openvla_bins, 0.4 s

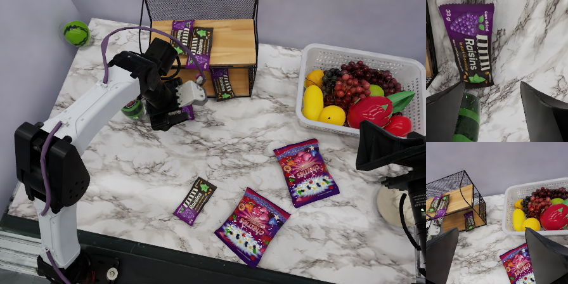R 274 -15 410, 7 -91 40, 95 18 24, 86. L -137 -75 789, 27 28 92, 20 92 -34, 72. Camera 779, -1 -33 -94

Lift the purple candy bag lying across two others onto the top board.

128 128 128 128 128 128 255 144 116 146 131 145 138 215
